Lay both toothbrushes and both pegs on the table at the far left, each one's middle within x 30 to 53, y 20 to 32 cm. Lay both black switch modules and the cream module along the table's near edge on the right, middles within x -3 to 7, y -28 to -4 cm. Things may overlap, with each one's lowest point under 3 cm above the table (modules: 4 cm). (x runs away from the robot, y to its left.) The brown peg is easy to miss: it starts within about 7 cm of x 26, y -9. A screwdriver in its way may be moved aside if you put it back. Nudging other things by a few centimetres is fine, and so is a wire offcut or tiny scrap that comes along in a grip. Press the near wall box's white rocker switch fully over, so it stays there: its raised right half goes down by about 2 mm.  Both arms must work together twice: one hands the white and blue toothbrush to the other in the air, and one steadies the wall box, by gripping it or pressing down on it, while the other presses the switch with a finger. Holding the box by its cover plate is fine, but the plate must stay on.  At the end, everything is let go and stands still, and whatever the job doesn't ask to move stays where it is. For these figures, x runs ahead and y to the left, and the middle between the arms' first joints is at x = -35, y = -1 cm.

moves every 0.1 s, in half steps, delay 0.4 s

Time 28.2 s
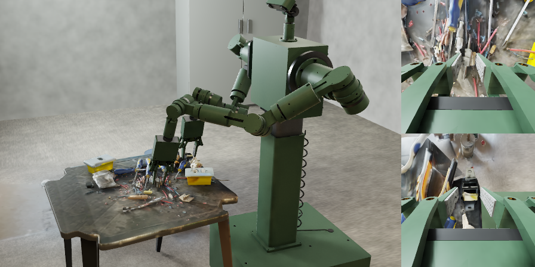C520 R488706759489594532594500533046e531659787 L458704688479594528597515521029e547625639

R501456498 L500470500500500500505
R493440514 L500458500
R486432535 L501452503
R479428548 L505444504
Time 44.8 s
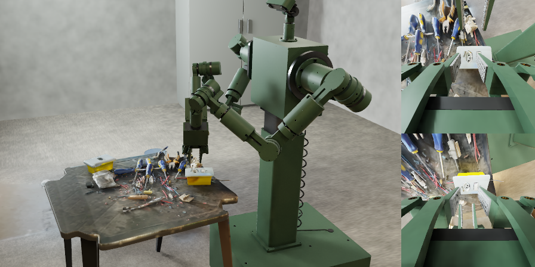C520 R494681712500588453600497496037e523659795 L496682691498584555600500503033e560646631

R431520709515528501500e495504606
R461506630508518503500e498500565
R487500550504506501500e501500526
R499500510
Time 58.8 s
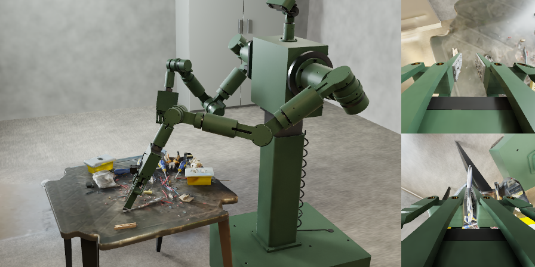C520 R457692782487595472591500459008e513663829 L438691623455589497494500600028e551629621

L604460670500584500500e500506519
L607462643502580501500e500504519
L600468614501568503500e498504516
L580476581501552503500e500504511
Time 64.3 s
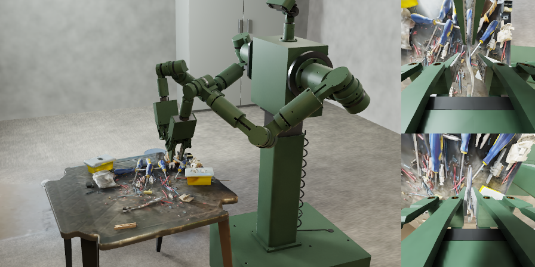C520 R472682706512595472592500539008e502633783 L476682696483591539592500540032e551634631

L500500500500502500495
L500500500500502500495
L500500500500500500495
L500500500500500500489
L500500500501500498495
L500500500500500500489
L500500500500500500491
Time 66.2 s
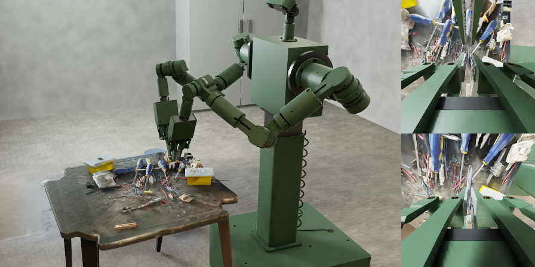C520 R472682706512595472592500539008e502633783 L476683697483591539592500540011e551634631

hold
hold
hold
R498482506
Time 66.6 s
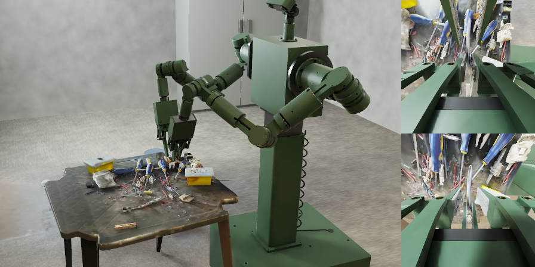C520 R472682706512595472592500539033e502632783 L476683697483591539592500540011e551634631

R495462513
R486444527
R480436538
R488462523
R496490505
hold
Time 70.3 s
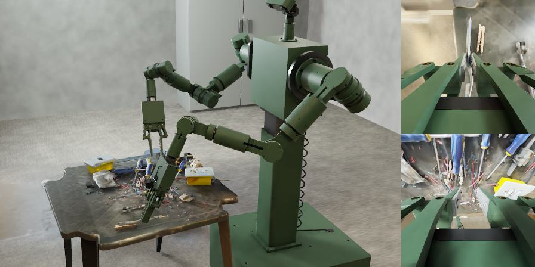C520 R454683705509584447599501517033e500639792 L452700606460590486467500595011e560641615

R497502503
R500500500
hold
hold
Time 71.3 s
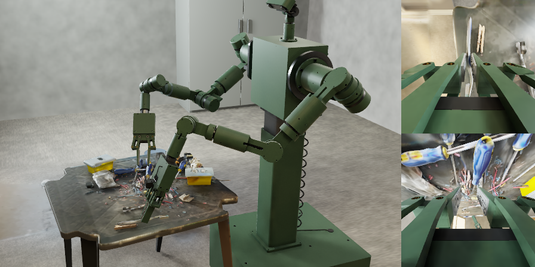C520 R441693705500577437600500501031e502646798 L452700606460590486467500595011e560641615

R498508482500502500500 L500504500
R498508482
R499508485
R498508487 L500502500
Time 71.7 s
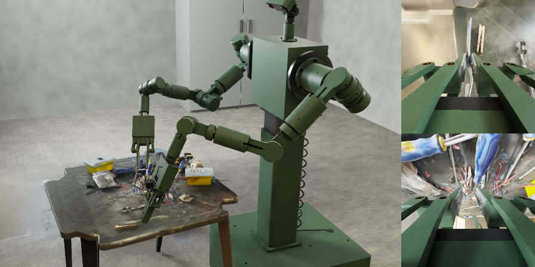C520 R441695702500577437600500501027e502645796 L452700606460590486467500595011e560641615

R499508485500502500500
R498508482 L500504500
R498508482
R497508484
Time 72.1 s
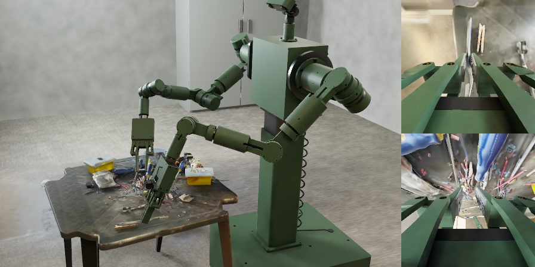C520 R440697698500577437600500500027e502644794 L452700606460590486467500595011e560641615

R499508485502502501500 L500502500
R499508485
R498508482 L500504500
R497508484
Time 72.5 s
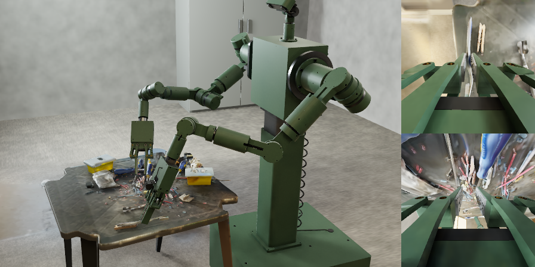C520 R440698695499577437600500498027e502642792 L452701606460590486467500595011e560641615

R501512492 L500504500
R501516498 L500506500
R500516500 L500506500
R500510500
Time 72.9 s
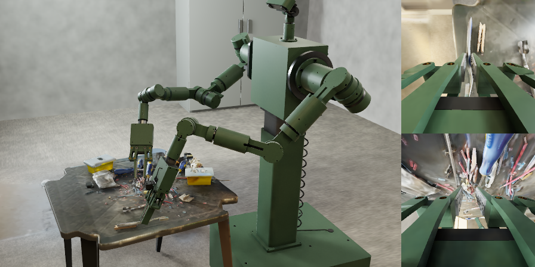C520 R439700691498578437600500497027e502640790 L452701606460590486467500595011e560642615

R502510501 L500506500
R502512501 L500508500
R504508499 L500508500
R509502499 L500506500
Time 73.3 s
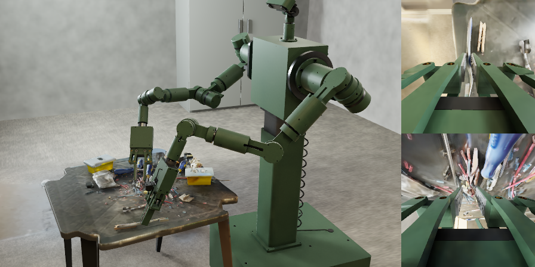C520 R439703691498578437600500498027e502639789 L452702606460590486467500595011e560642615

R511502500 L500506500
R509502499 L500504500
R506502502 L500504500
R502502505
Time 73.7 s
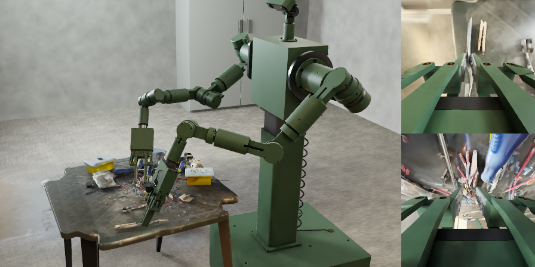C520 R440705691498578437600500498027e502640789 L452704606460590486467500595011e560642615

R499502508 L500502500
R500502506 L500502500
R501502504 L500504500
R501502504
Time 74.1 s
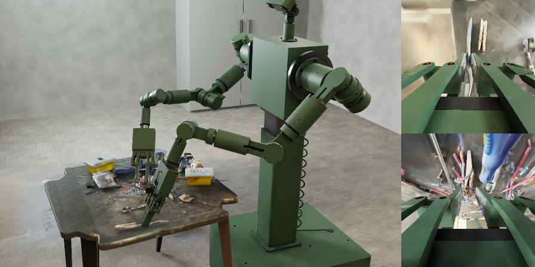C520 R441705691498578437600500498027e503642790 L452704606460590486467500595010e560642615

R500502506
R500502506 L500502500
hold
R499500502 L500502500
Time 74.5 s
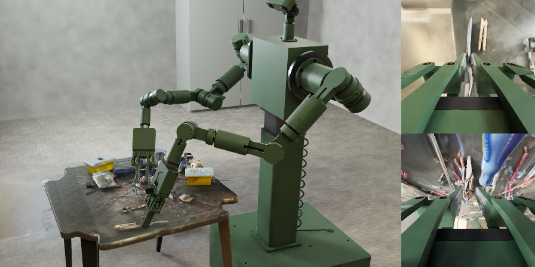C520 R441705692498578437600500498027e504643790 L452705606460590486467500595010e560642615

R499500504 L500504500
R499500504 L500504500
R501502504
R500502506 L500504500
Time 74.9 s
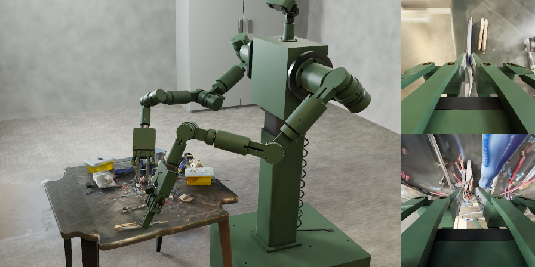C520 R441706693498578437600500498027e504644791 L452705606460590486467500595010e561643615

R500502506 L500504500
R499502504
hold
hold
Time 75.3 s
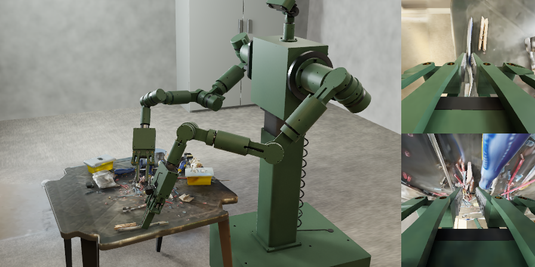C520 R441706694498578437600500498027e504644792 L452706605460590486467500595010e561643615

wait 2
R501500503500500500495 L500500500500500500518
R501500503500502500495 L500500500500500500518
R500502500500502500489 L500500500500500500514
R500500500500500500489
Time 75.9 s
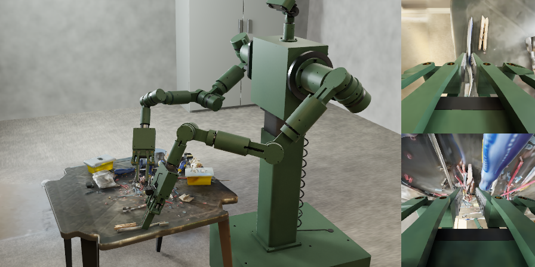C520 R441706694498578437600500498027e504644792 L452706605460590486467500595010e561643615

R502500501500500500490
R502500501500500500490
R500500500500500500495
R500500500500500500495
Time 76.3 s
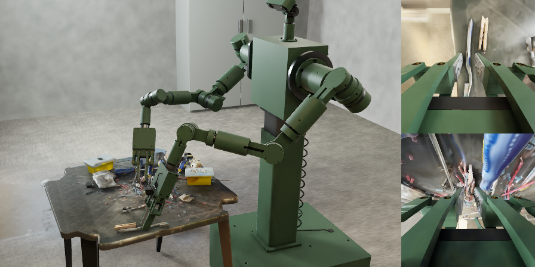C520 R441706695498578437600500497020e504645792 L452706605460590486467500595027e561643615

R496496494500500500495 L502488501
R491490490500500500505 L502476501
R491488490 L502476501
R494472494 L501466503
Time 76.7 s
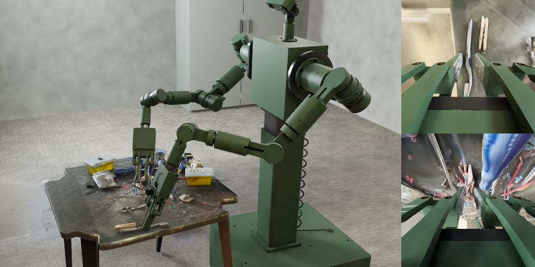C520 R441706694498578437600500497019e504644792 L452706605460590486467500595027e561643615

R494458498 L502454507
R497440503 L502440513
R502428507 L502432518
R506416508 L502428520
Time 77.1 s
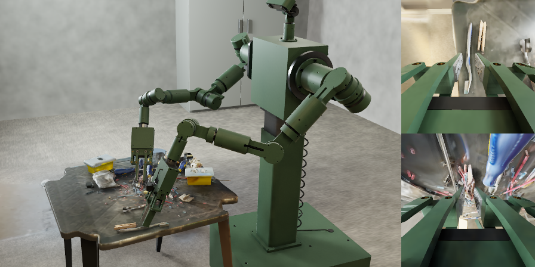C520 R439704693498578437600500497019e503642791 L453702606460590486467500595027e560642615

R507404509 L501428522
R502442505 L500458513
R498484499 L499488504
hold
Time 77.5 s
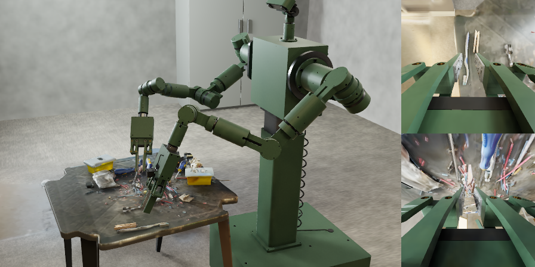C520 R440691694498578437600500497019e501640791 L454689609460591486467500594027e558639615

hold
hold
R501500498498502499500e502502501
R503508491498508495500e510510497
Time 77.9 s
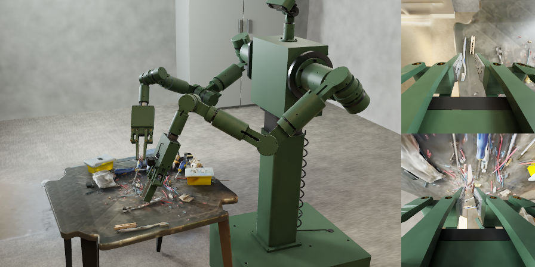C520 R440681695498578437600500497019e500639791 L454682611460590486467500595027e556636616

R506518483496516492500e520518492
R511524474495524490500e532528488
R516528467492530487500e541534485
R518530462489536483500e550538484
R520530460486540480500e557540484
R523526459483542477500e565540483
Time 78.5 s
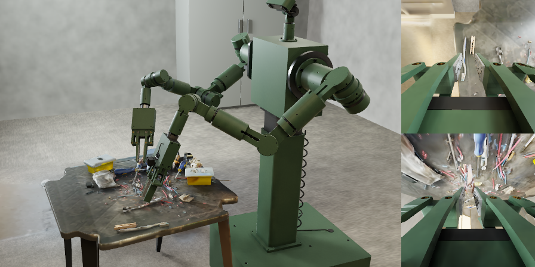C520 R441684693495577436599496488019e503641790 L454682611460590486467500595027e556636616

R523524464481544474500e570538482
R524518468480546474500e576536484
R522512474478548473500e579534485
R520508479476546472500e579528485
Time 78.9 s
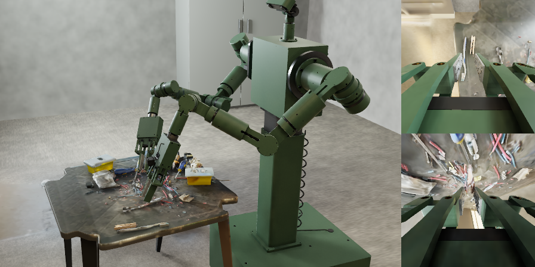C520 R444690685486572432590481462019e514649787 L454682611460590486467500595027e556636616

R517506487475544474500e576522489
R515504495477542475500e572516489
R513500500478536478500e565510491
R509498503481532481500e556506492
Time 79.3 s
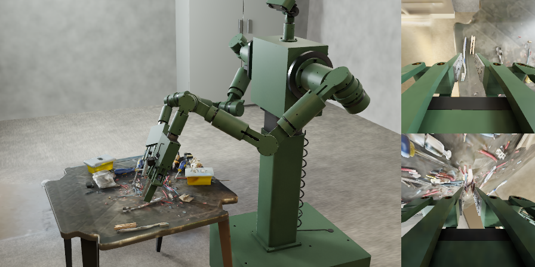C520 R448693678474564428566457438019e529656783 L454682611460590486467500595027e556636616

R506500506484526484500e545504492
R504498506488518487500e534502495
R502500505493512491500e520500498
Re508500501
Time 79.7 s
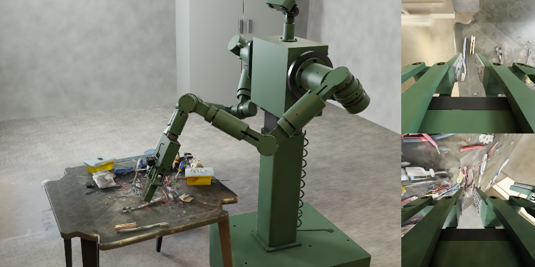C520 R450693677463557427537437432019e544660781 L454682611460590486467500595027e556636616

hold
hold
hold
hold
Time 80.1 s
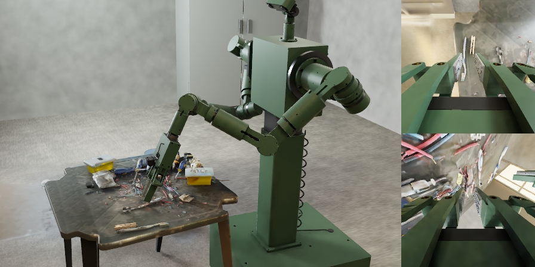C520 R451693678459555427523429433019e550660780 L454682611460590486467500595027e556636616

hold
L498508512502500501500e502506505
L495528549509502505500e514530515
L497550599519506513500e534562529
L505562637528508518500e555586543
L516560665535506521500e572596555
L531546676541504523500e588598565
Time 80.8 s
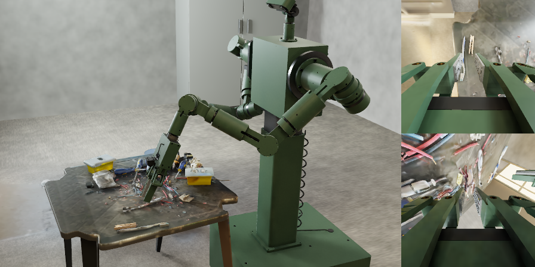C520 R451693678459555427523429433019e550660780 L453683613459590488468498595027e557638617

L543524672547500523500e601590569
L551502651550494522500e605576571
L553484620547490518500e603560568
L549474585542488515500e591542560
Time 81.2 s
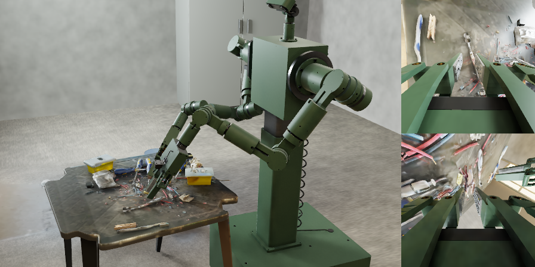C520 R451693678459555427523429433019e550660780 L455694644445583509474473593027e569654627

L536472553532490511500e571526546
L522484527520494505500e541514527
L509496510506496500500e515504512
hold
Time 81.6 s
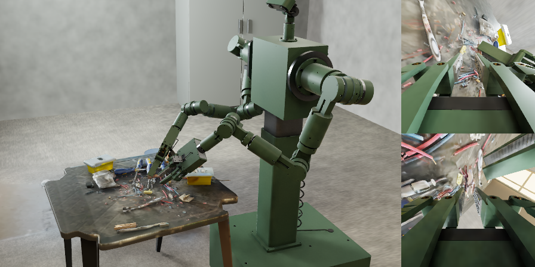C520 R451693678459555427523429433019e550660780 L464692673431565532477439576027e589669640

hold
hold
hold
L495504502
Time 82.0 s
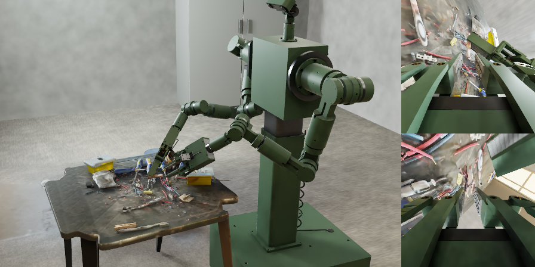C520 R451693678459555427523429433019e550660780 L468689678428559536476430567027e597673646

L490508505
L488508504
L490508505
L490508505
L492506504
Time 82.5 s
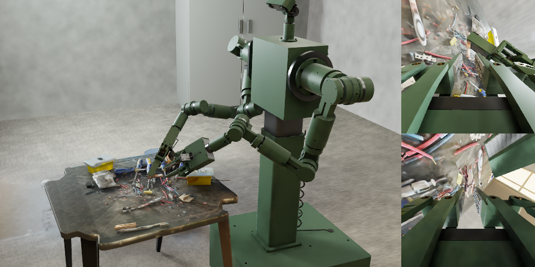C520 R451693678459555427523429433019e550660780 L467689679428559536476430567027e597672646

L493504502
L495504502
L495504502
L495504502
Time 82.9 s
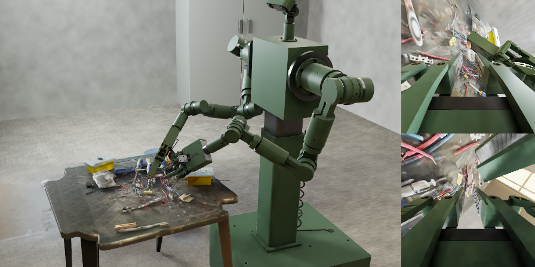C520 R451693678459555427523429433019e550660780 L465691680428559536476430567027e596672647

L495504502
L495504502
L495502502
L496502501
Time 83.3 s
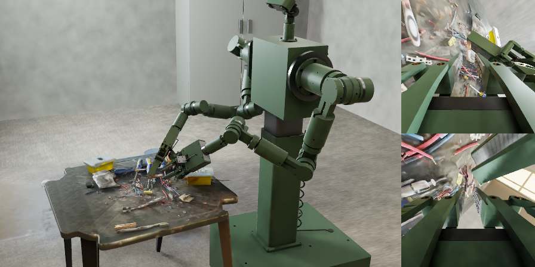C520 R451693678459555427523429433019e550660780 L464692680428559536476429567027e596672647

L496502501
L497502501
L497502503
L495504502
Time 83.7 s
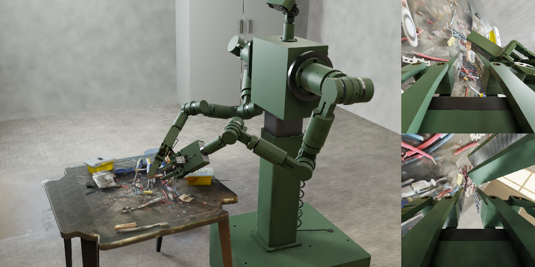C520 R451693678459555427523429433019e550660780 L463693681428559536476429567027e595672647

L496504501
L497502501
L497502501
L496502501
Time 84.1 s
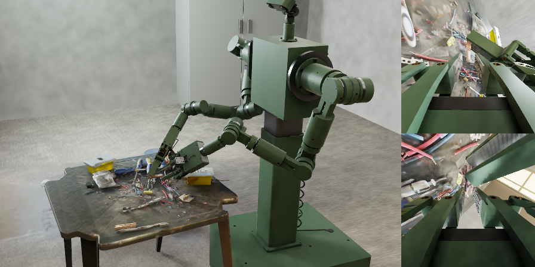C520 R451693678459555427523429433019e550660780 L462693681428559536476430567027e595671647

L495502502
hold
hold
hold
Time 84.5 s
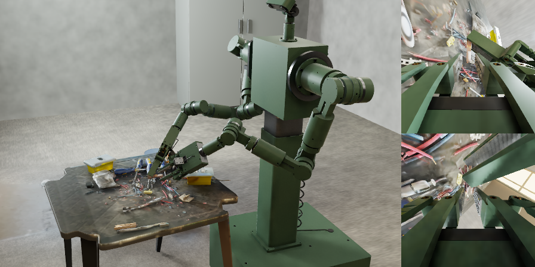C520 R451693678459555427523429433019e550660780 L462694681428559536476430567027e594671647

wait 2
L500500500500502500495
L500500500500502500495
L501500498500500500489
L500500500500500500489
L500502500500500500490
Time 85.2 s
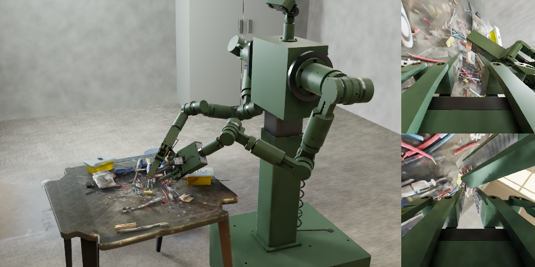C520 R451693678459555427523429433019e550660780 L461694682428559537476429567027e594671647

L500500500500500500493
L500500500502500501495
L500500500502500501495
L500500500500500500495
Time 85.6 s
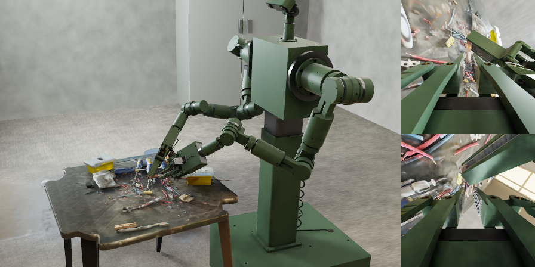C520 R451693678459555427523429433019e550660780 L461694682428559537477430567011e594671647

L500500500500500500495
L500500500500500500505
hold
hold
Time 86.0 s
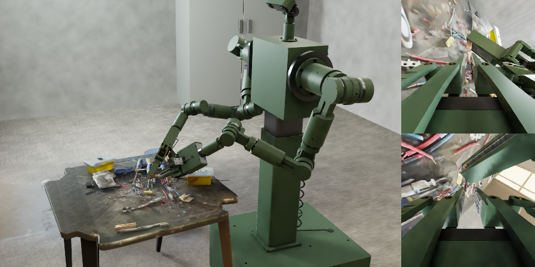C520 R451693678459555427523429433019e550660780 L461694682428559537477429567008e594671647

hold
R500500500500500500514
R500500500500500500510
R500500500500500500508
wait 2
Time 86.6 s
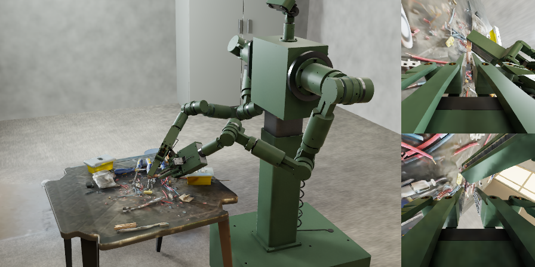C520 R451693678459555427523429433019e550660780 L461694682428559537477429567008e594671647

hold
R502482518
R505464535
R503446546e487518531
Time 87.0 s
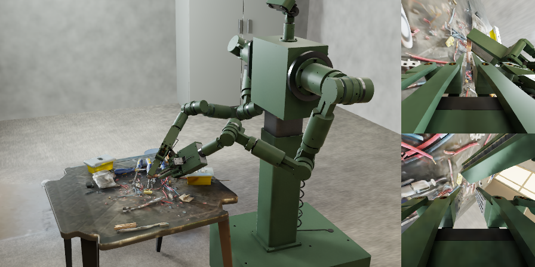C520 R451693678459555427523429433027e550660780 L461694682428559537477429567008e594671647

R503434552e476522538
R501462532
R500490506
hold
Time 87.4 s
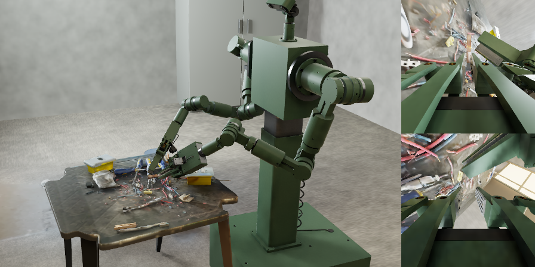C520 R451687683459555427522429433027e551661781 L461694682428559537477429567008e594671647

hold
L498504489494502498500e494498494
L492514455477504494500e471490475
L485518404457506489500e446480449
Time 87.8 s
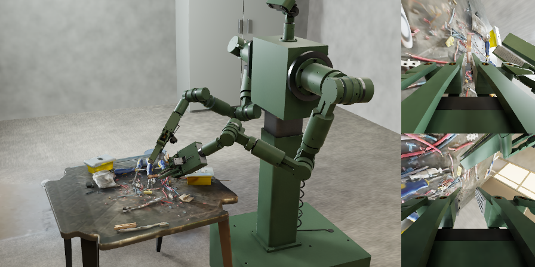C520 R452681689459555427523429433027e548663785 L461694682428559537477429567008e593671646

L479510355443508486500e427466430
L478488314436504484500e420452421
L486462294436496482500e420440421
L494440299443492482500e430436429
L501436333457492485500e446442443
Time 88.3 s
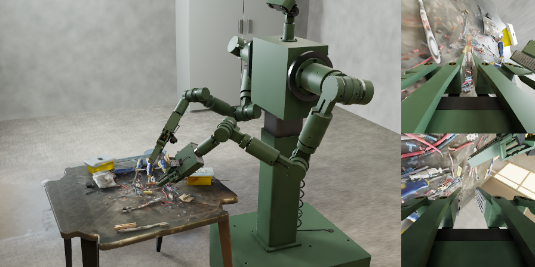C520 R452681689459555427523429433027e548663785 L460698667434571525476448582008e586667639

L502454397475494491500e468462465
L499480461490496499500e488486487
L498496493
hold
